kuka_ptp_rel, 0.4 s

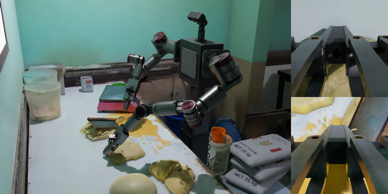R joints 144 -81 -112 -97 32 101 11, 435 -85 165, 46 39 -79, 64 -77 0, 0. L joints 32 73 -21 -50 -53 39 -47, 645 204 31, 50 -36 -79, -16 -93 32, 0. Camera 943 1674 907, -32 -88 -34, -94 35 0

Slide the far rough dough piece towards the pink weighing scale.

R: GRIP(0.1)
L: PTP_REL {A1 -1.93, A2 -0.97, A3 -0.58, A4 -1.68, A5 -1.31, A6 2.62, A7 0.45}
